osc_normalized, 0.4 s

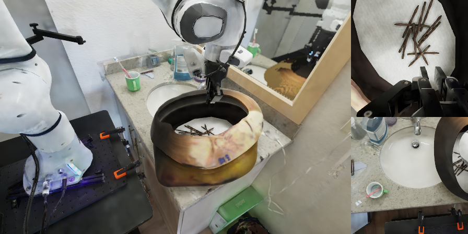R 502 -153 173, -1 -3 -100, 45 89 -3, 16. Camera 128 -498 565, 40 60 -69, 85 -52 3

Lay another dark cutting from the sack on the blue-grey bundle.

[0.008, -0.072, -0.096, 0.004, -0.001, -0.007, 0.63]
